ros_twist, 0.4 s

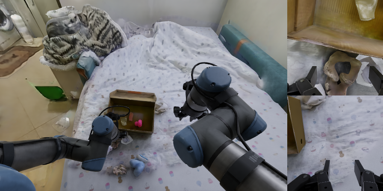R 418 -259 466, 26 -3 -97, -13 -99 0, 41. L 435 92 248, 31 1 -95, 9 -100 2, 81. Camera 67 -63 987, 69 -1 -72, -1 -100 0

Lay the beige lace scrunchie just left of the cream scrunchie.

right_twist: {linear: {x: 0.000, y: 0.000, z: 0.000}, angular: {x: 0.00, y: 0.00, z: 0.00}}
right_gripper: {position: 0.041}
left_twist: {linear: {x: 0.003, y: 0.002, z: -0.009}, angular: {x: 0.00, y: 0.00, z: 0.00}}
left_gripper: {position: 0.080}
